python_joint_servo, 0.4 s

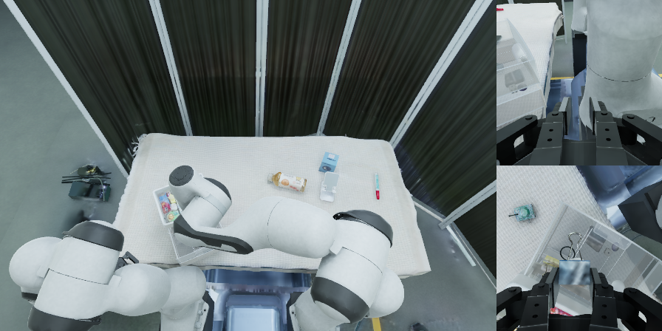R joints 40 -9 19 -132 1 122 138, 247 168 281, 3 -2 -100, -83 56 -4, 29. L joints 12 -10 65 -154 -4 88 122, 77 380 189, -7 -89 -46, -100 8 0, 20. Camera -161 -24 1243, 56 3 -83, 3 -100 -2
right.servo_j([0.704, -0.165, 0.339, -2.302, 0.018, 2.138, 2.413])
right.gripper.move(0.029)
left.servo_j([0.205, -0.180, 1.130, -2.681, -0.069, 1.531, 2.135])
left.gripper.move(0.020)

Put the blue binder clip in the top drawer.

right.servo_j([0.708, -0.062, 0.349, -2.377, 0.029, 2.313, 2.424])
right.gripper.move(0.000)
